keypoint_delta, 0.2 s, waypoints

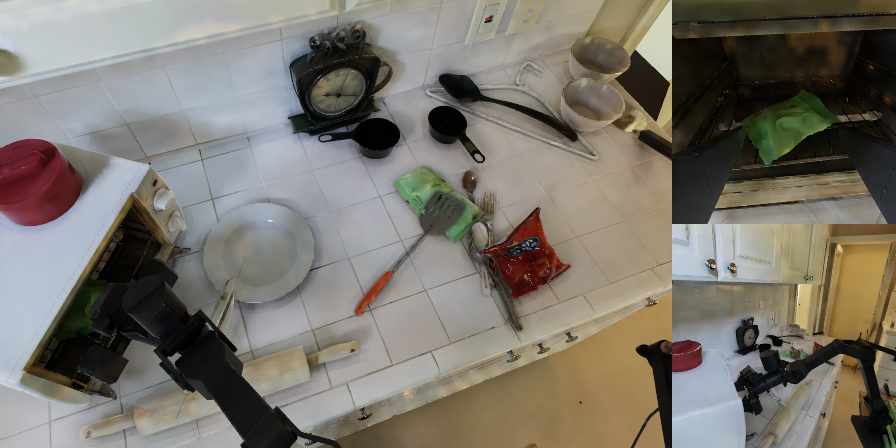R -372 670 225, -90 31 31, 34 3 94, 86. Camera 773, 0 87 49, 100 0 0

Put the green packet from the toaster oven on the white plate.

R487504505499500495502501503
